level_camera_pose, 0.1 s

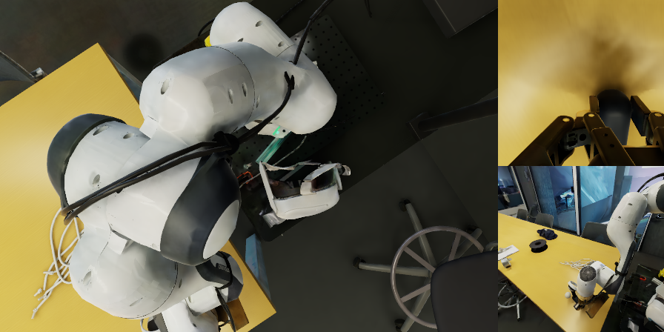R -132 973 -337, -11 99 -5, 37 0 -93, 37. Camera 997, 0 100 2, 100 0 0
R467743166489599495537500407037

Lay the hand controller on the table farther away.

R467743166489599495537500407000
